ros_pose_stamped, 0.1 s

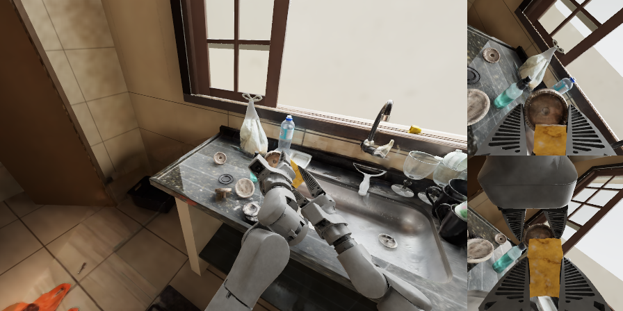R 576 -188 158, 92 34 19, 9 -67 74, 61. L 619 -126 186, 95 -16 -25, 9 -67 74, 83. Base. Camera 51 23 583, 84 0 -55, 0 -100 0
right_pose: {position: {x: 0.5758, y: -0.1885, z: 0.1577}, orientation: {x: 0.523, y: 0.359, z: 0.749, w: 0.190}}
right_gripper: {position: 0.0614}
left_pose: {position: {x: 0.6186, y: -0.1259, z: 0.1864}, orientation: {x: 0.742, y: 0.274, z: 0.531, w: 0.303}}
left_gripper: {position: 0.0827}
base: {forward: 0.0000, left: 0.0000, turn_left: 0.000}

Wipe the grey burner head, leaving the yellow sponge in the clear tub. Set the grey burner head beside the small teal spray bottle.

right_pose: {position: {x: 0.5747, y: -0.1864, z: 0.1553}, orientation: {x: 0.523, y: 0.360, z: 0.749, w: 0.190}}
right_gripper: {position: 0.0516}
left_pose: {position: {x: 0.6186, y: -0.1259, z: 0.1864}, orientation: {x: 0.743, y: 0.274, z: 0.530, w: 0.303}}
left_gripper: {position: 0.0728}
base: {forward: -0.0001, left: 0.0002, turn_left: 0.000}
